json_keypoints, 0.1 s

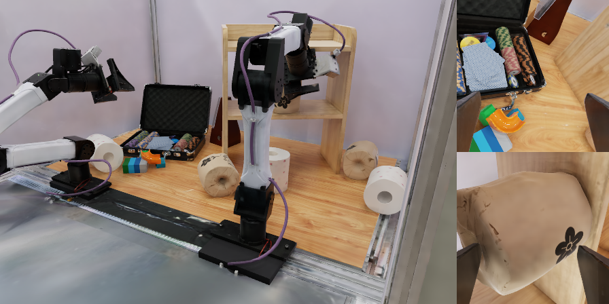R 420 -227 312, 76 10 -64, -58 -35 -73, 87. L 190 271 280, 99 -10 -14, -3 -89 46, 91. Camera -668 -616 553, 80 45 -38, 49 -87 0
{"right": {"points": [329.2, -238.4, 389.6, 451.1, -208.1, 351.4, 389.2, -245.9, 273.1]}, "left": {"points": [71.5, 283.1, 296.8, 188.0, 221.5, 305.6, 191.4, 319.9, 255.2]}}

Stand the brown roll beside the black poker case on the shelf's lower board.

{"right": {"points": [319.8, -245.1, 379.9, 446.3, -207.7, 377.0, 404.2, -234.7, 278.9]}, "left": {"points": [71.5, 283.1, 296.9, 188.0, 221.5, 305.8, 191.4, 319.9, 255.5]}}
